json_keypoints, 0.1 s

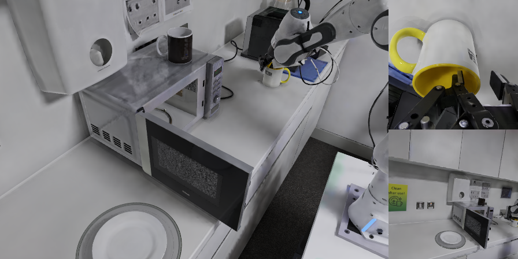R 572 -414 85, 31 -31 -90, 69 72 -1, 41. Camera 230 820 745, 39 -66 -65, -85 -52 2
{"arm": {"points": [534.4, -376.7, 193.0, 550.7, -436.0, 85.5, 593.2, -391.7, 85.1]}}

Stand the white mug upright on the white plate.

{"arm": {"points": [534.0, -378.2, 186.3, 552.9, -439.2, 80.1, 595.5, -394.2, 79.9]}}
